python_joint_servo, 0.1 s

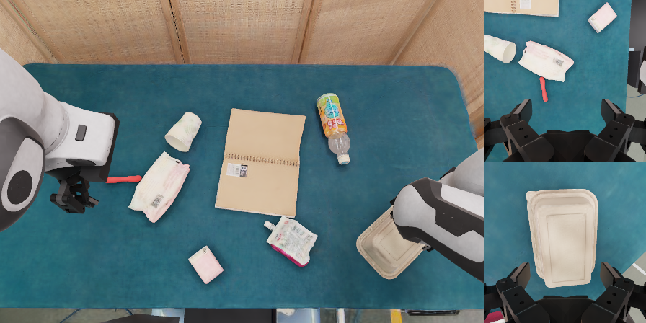R joints 0 -7 -23 -158 -8 143 -12, 325 -386 106, -15 2 -99, -74 -66 10, 85. L joints 0 -41 1 -153 0 113 45, 334 253 315, 2 -1 -100, -100 -1 -2, 85. Camera 169 -10 868, 36 2 -93, 8 -100 1
right.servo_j([-0.003, -0.121, -0.402, -2.757, -0.146, 2.495, -0.209])
right.gripper.move(0.085)
left.servo_j([-0.002, -0.719, 0.018, -2.677, -0.001, 1.979, 0.788])
left.gripper.move(0.085)

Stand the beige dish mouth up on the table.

right.servo_j([0.005, -0.062, -0.413, -2.751, -0.110, 2.543, -0.268])
